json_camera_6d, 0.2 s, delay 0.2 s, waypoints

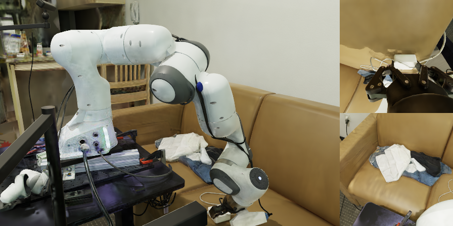R 208 411 1116, -21 61 76, -94 10 -33, 72. Camera 752, 0 -95 -30
{"arm": {"position": [0.208, 0.411, 1.116], "rotation": [0.284, 0.784, -0.552, -0.937, 0.103, -0.335], "gripper": 0.072}}

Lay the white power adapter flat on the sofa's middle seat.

{"arm": {"position": [0.209, 0.413, 1.121], "rotation": [0.287, 0.788, -0.544, -0.934, 0.103, -0.343], "gripper": 0.031}}
